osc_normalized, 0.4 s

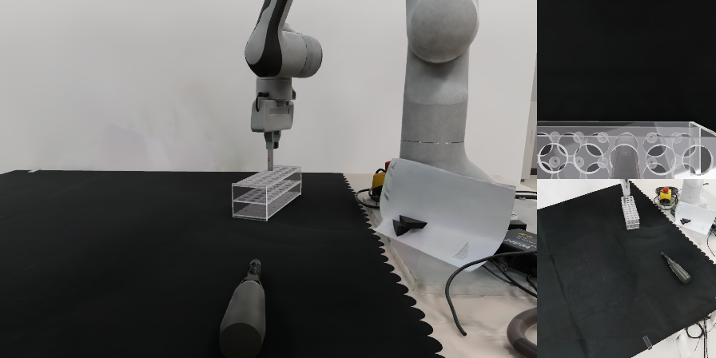R 309 -256 139, 2 3 -100, -31 -95 -4, 15. Camera 255 797 272, 6 -98 -21, -100 -6 0

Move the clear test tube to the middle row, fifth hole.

[-0.014, -0.004, 0.273, 0.012, 0.016, 0.004, 0.78]
